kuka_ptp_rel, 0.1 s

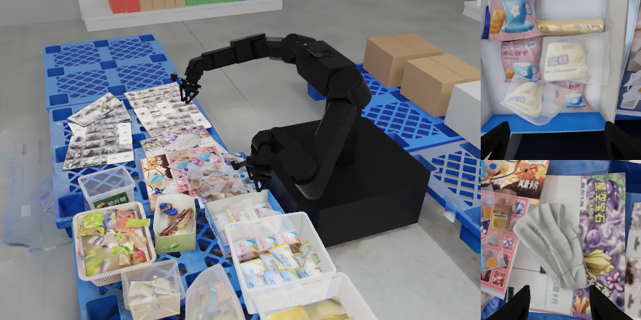R joints -19 71 25 -80 -84 13 56, 425 -495 232, 44 26 -86, 17 -96 -20, 47. L joints 56 -37 -90 125 65 87 -74, 326 154 184, 13 0 -99, -3 -100 -1, 77. Camera 867 1484 1270, -28 -78 -56, -94 34 0

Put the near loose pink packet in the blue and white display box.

END
